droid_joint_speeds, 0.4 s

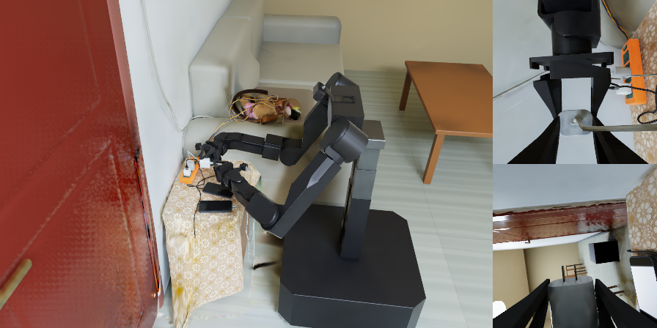R joints -31 -2 -2 -67 -82 -16 69, 570 -40 166, 39 91 -13, -13 -8 -99, 47. L joints 38 -23 -70 80 -43 15 -8, 511 -30 165, 70 -71 6, 0 -8 -100, 33. Camera 162 1500 1239, 11 -82 -56, -99 -14 0

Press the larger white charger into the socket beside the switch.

[0.00, 0.00, 0.00, 0.00, 0.00, 0.00, 0.00, 0.70, 0.02, 0.04, 0.00, -0.06, 0.01, 0.00, 0.02, 0.66]
